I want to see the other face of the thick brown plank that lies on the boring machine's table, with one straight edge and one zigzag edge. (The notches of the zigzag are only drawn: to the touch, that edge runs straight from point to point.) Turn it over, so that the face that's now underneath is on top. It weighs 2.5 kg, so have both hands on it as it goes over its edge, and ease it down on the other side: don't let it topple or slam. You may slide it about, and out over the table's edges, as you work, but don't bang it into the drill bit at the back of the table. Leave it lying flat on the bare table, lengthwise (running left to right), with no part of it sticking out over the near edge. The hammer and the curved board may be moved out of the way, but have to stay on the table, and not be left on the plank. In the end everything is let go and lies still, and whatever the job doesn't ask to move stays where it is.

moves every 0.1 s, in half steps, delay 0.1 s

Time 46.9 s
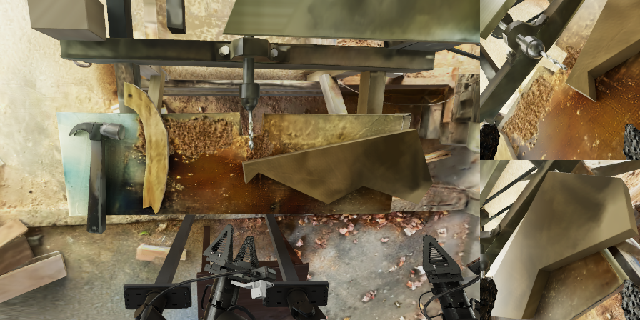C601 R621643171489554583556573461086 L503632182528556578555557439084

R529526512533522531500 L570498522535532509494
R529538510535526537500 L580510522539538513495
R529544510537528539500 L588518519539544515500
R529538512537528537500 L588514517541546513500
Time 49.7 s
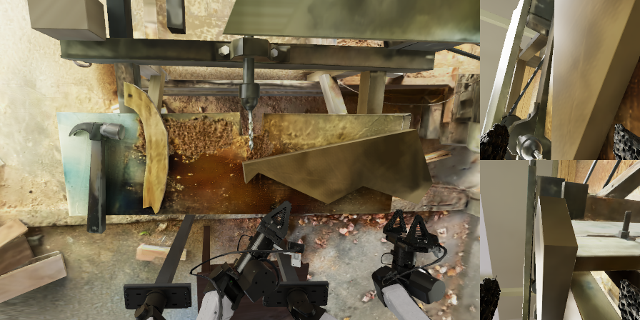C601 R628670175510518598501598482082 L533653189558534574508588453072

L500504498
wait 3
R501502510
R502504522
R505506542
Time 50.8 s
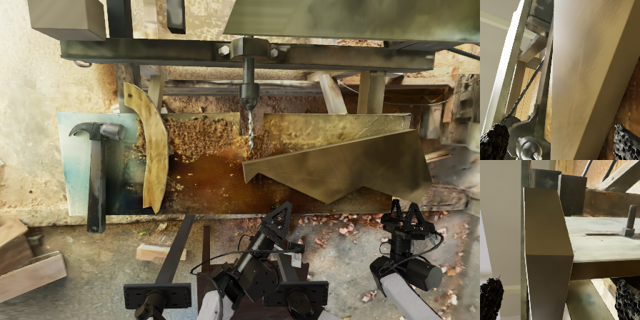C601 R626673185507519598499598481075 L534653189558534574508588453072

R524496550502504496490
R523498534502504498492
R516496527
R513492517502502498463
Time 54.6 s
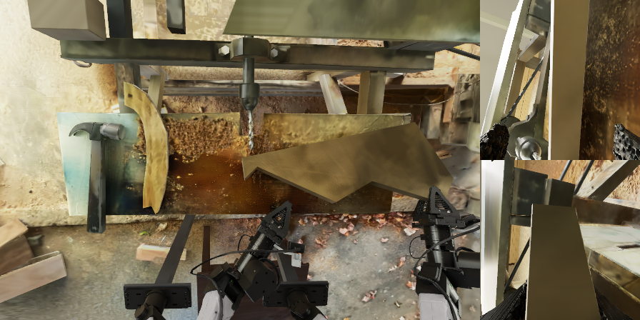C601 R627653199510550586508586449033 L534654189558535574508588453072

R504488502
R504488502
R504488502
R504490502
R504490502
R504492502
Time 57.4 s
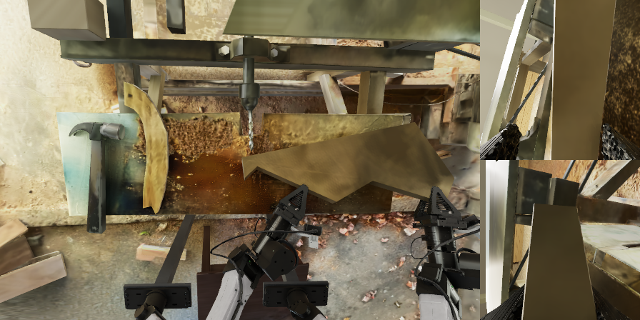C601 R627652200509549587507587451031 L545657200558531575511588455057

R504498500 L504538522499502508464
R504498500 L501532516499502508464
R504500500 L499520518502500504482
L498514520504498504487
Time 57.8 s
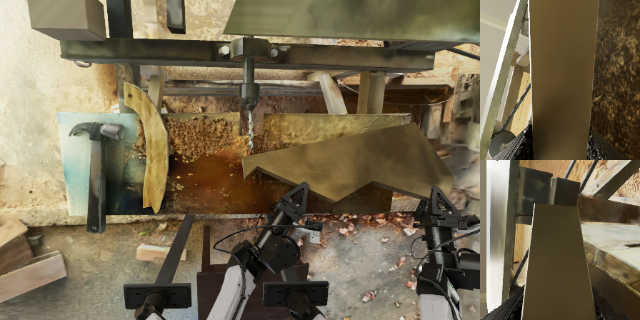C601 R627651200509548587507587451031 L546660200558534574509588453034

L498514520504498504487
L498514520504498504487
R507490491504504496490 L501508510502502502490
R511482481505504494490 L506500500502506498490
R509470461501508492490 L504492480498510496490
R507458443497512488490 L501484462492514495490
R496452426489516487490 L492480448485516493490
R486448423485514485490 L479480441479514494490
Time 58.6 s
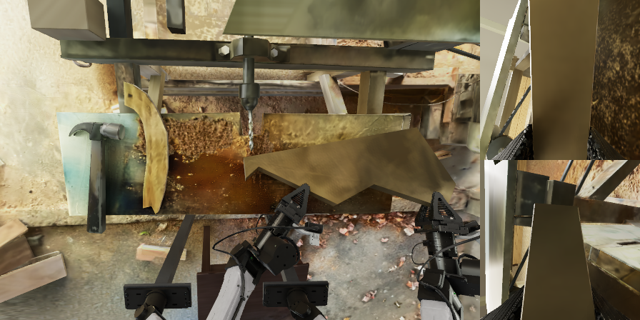C601 R628650195511551586505586449031 L547659198562534571508587451034

R478446430483512483490 L471480440475512494490
R473446438483510483490 L467482440474510496490
R471446444483508483490 L465482443474508496490
R472446448483508483490 L465484443472508496490
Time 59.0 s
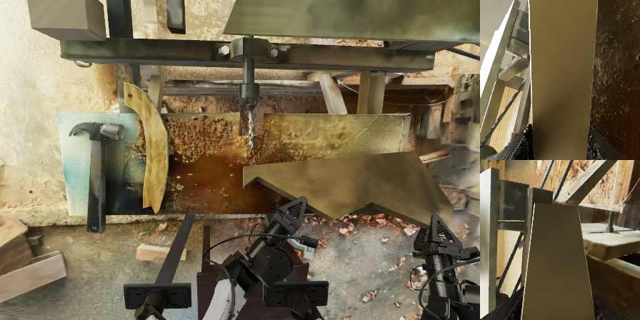C601 R625645181518561577502578437031 L545656190568540561506580441034

R470448452483506483490 L463484445472508498490
R468446456483504483490 L463486445470506498490
R469448460481504486490 L464486447468506499490
R469446464481502486490 L464486447468508499490
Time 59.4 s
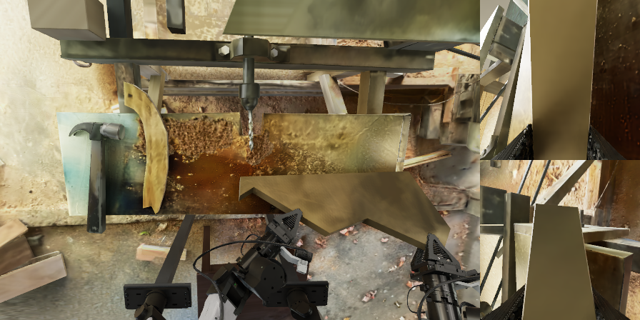C601 R620641170525571566500568426031 L541654182572547551503572430034

R469446466479502488490 L464486449466508499490
R470446470479500488490 L464488449466508499490
R479452486485498487490 L471492460474504498490
R481454491487496487490 L471494464476502498490
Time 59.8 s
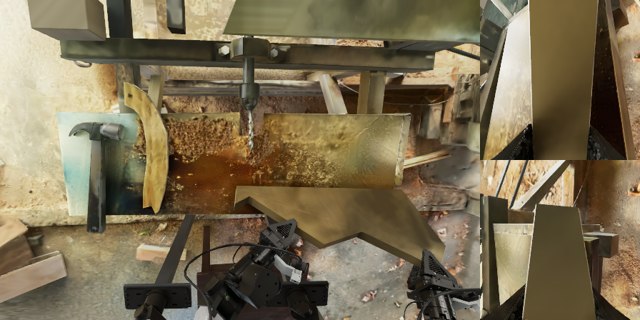C601 R616637161528580554496557418031 L537652175574553541499561421034

R484456497489494487490 L473494468476502500490
R482456497489494487490 L471494468476502500490
R486460505493494487490 L476496476482500499490
R487462509495492486490 L474500480482498501490
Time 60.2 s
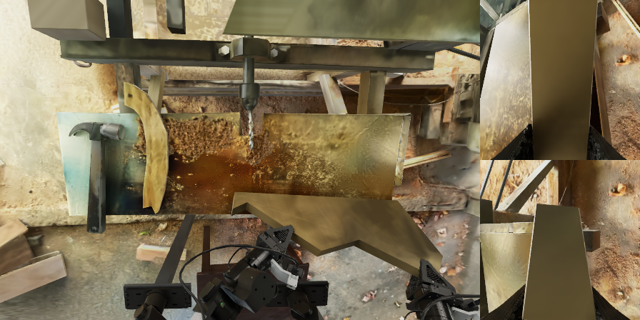C601 R614635155530584545493549413031 L535651171576556533497554416034

R487466513495492488490 L475502484484498501490
R485466513495490488490 L473504484484496503490
R487468515497490490490 L473504486484496503490
R483472517499490492490 L471508490486494505490
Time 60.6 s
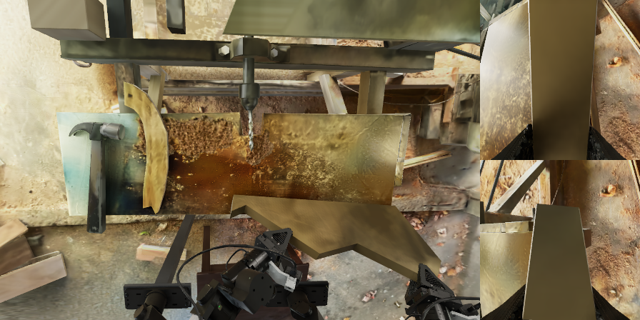C601 R613634154530586542492546411031 L535650170576558530496551414034

R482478522500488494490 L469514494489492507490
R480480522500488496490 L468516497489492507490
R480480524500488494490 L468516499489492507490
R482480524500488494490 L470516498489492507490
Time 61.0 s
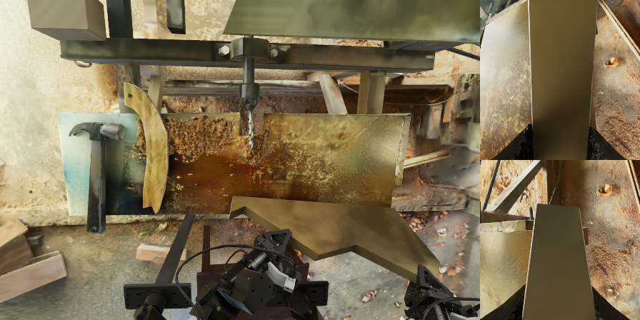C601 R612634153530587540491544411031 L534650169576558529495549413034

R482482524502488494490 L470518498491490507490
R484482523502488496490 L470516498491490507490
R482482524502486496490 L470518498491490507490
R482482524502486496490 L472518498491492507490
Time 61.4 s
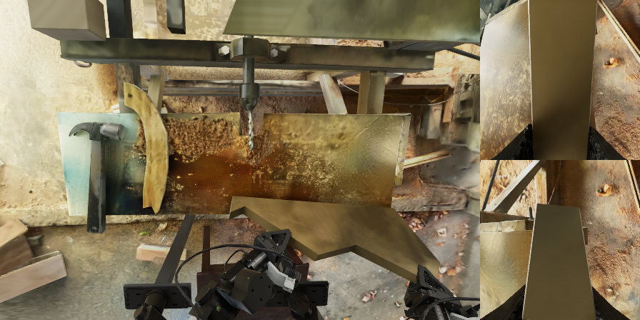C601 R612634153530587540492544411030 L534650169576558529495549413034

R486484521502488496490 L474518498491492507490
R489484517504490496490 L480518500493494507490
R495486512504492496490 L486518499495496506490
R499488510506494496490 L490518499496496506490
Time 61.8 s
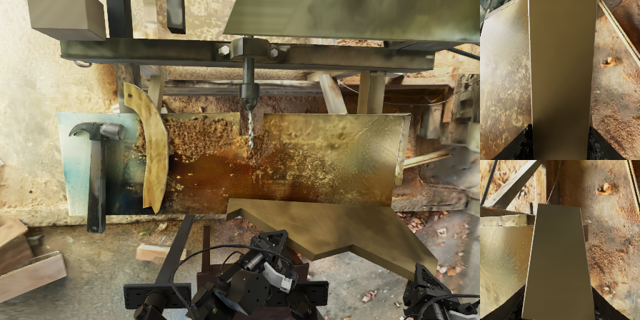C601 R610633155529587539494543410030 L532650169576559529497547412034

R499488510506494496490 L490518499496496506490
R499490510504494496490 L490518499496496506490
R501490510504494498490 L492516501496496506490
R501492510504496498490 L494516500498498506490
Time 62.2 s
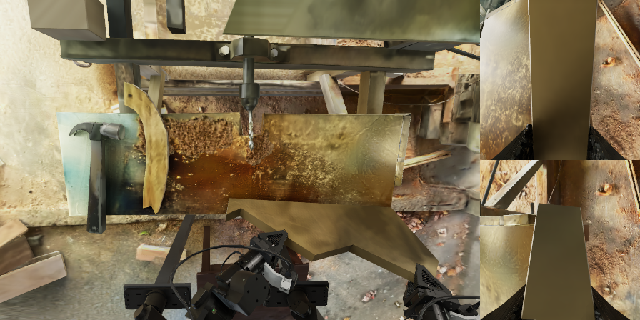C601 R610632155529587540494543410030 L532650169576559529497547412034

R501494508504496498490 L494516500498498506490
R503496508 L494516500498498506490
R503496508 L494516500498498506490
R503496508 L494516500498498506490
R503496508 L494516500498498506490
R502496506 L494516500498498506490
R502496506 L494516500498498506490
R502496504 L494516500498498506490
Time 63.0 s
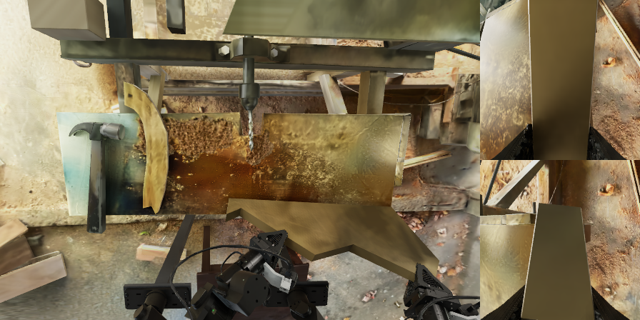C601 R610632155529587541495544410030 L531650169576559529498547412034

R502498504 L494514498498498506490
R502498504 L494516498498498506490
R502498504 L494516498498498506490
R502498504 L494516498498498506490
R502498502 L494516498
L494516498
L494516498498500506490
R502498504494504498490 L494516500491502507490
R504496506488508499490 L494516500485506509490
R510490519477514492505 L495512508475506510490
R514490527467518487500 L497512514467508509490
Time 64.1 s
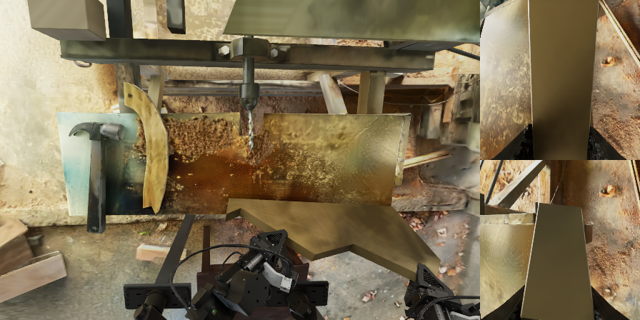C601 R609629158531586540498543410030 L531649170574561528499543410034

R521500534458522481500 L502512520460510505490
R527508532450528476500 L504514520456512506490
R528512526445530470500 L504516520454514504490
R530512522441530467500 L505514518454516502490
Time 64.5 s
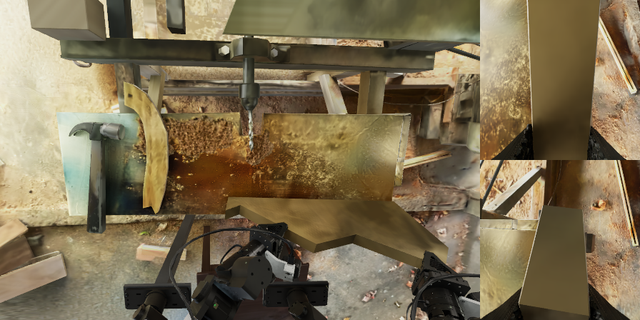C601 R609626170540587529502531405031 L531648176573566517501525403034

R531514514439530463500 L505514514454516502490
R533514511436528459500 L507514511454516500490
R535510507434526455500 L509510509454516498490
R538506503432526449500 L509506509452516496490
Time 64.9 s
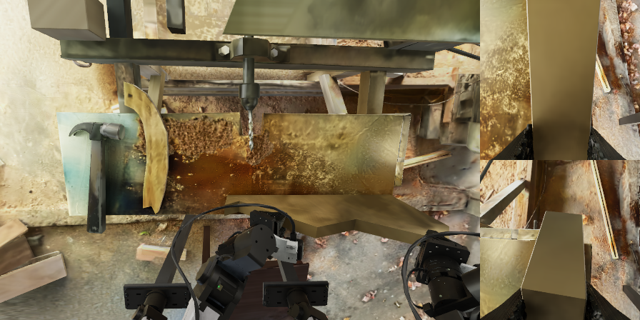C601 R610627182548587514504513401031 L531648183570571505502505400034

R538502499431524445507 L509504509451516492490
R538498495429522442500 L511502507449516490490
R537500491436522449514 L510500505449516488490
R539510487442524457505 L512502503449516488490
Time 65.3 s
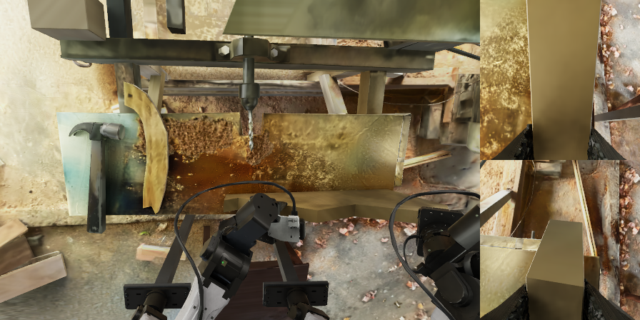C601 R610624196559581504507500400035 L531648189570571491503484401034

R536536479445526468505 L514504501449516488490
R529608458426530484500 L514506499453514488490
R521652432415530495500 L515504487465514487490
R513652411412528499500 L516504477477514488490
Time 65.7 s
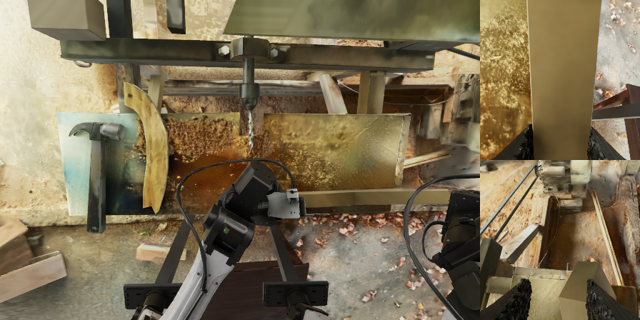C601 R614613209569572513507512401040 L530649194570568477503465406034

R510630395417528497500 L516502471485514487490
R512618395421526494500 L516502469485514487490
R512618395421526494500 L516502469487514487490
R512618397421526494500 L516502469487514487490
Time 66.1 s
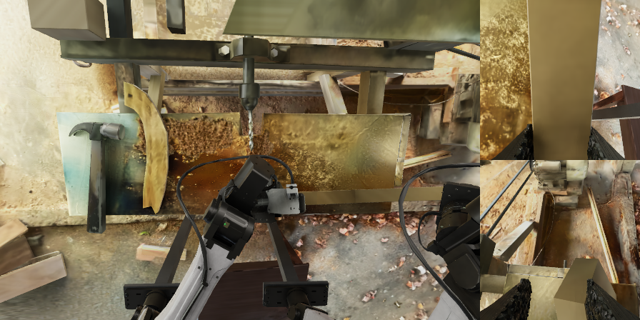C601 R614615208568572511506510401040 L530649195570567477503465406034

R510616399421524496500 L516502471487514487490
R507606411428522498500 L516502473483514487490
R506584429436516497500 L516504479477514488490
R504552446447512494500 L517506483473512488490
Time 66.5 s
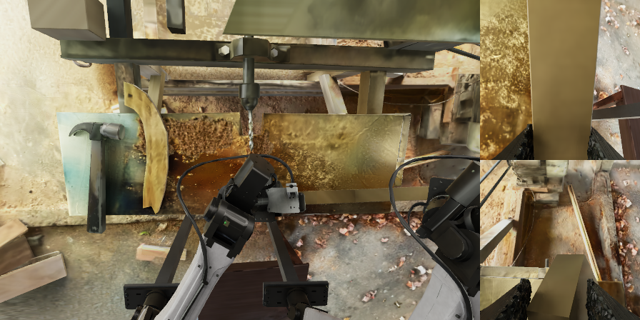C601 R615627206568573497499497400040 L530649195570567475503462407034

R504532450451508494500 L517506485473512488490
R503522444453508494500 L518504480477512488490
R503522440454508496505 L518504478479512488490
R503520438454508496505 L518504480481510488490
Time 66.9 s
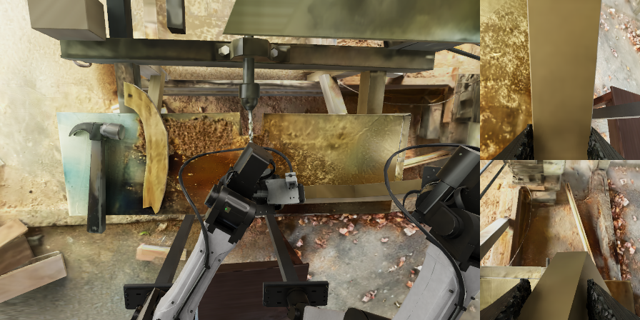C601 R615629209568573496498496400041 L530650197570565470503456410034

R503522440453506494500 L519504482481510488490
R505522441453506494500 L519504482481510488490
R505522441455506494500 L521504484483510487490
R505520439453506494500 L521504486485510487490
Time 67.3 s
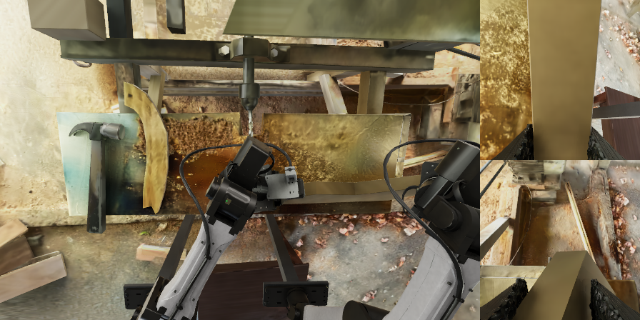C601 R615631212568573496499496400045 L530650198570563467503451413034

R505518435453508494492 L521504484487510487490
R504516429453508494491 L519504482491508487490
R506514423453508494494 L518502480493508487490
R506514423455508494494 L520502478493508487490
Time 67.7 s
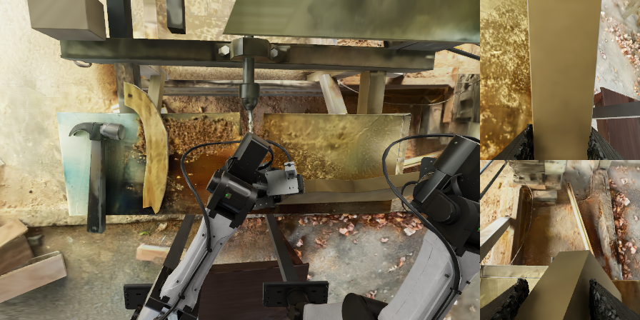C601 R615631213568573496499496400043 L530650199571562465503449414034

R506514423455508494494 L520502478493508487490
R506514423453508494504 L520502478493508487490
R504514425455506496500 L520502480493508487490
R500512428456506498500 L520504480493508489490
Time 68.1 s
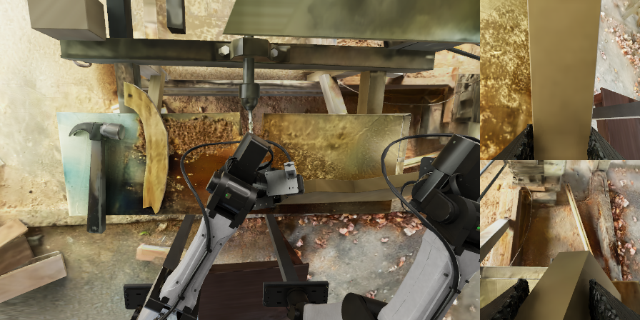C601 R615631213570572495498495400042 L530650199571562465503449414034

R500514428456504500500 L518502480493508489490
R500514428458504501500 L518502480493508489490
R500514428458504503500 L520502480493508489490
R498514430458504505500 L520502480493508489490
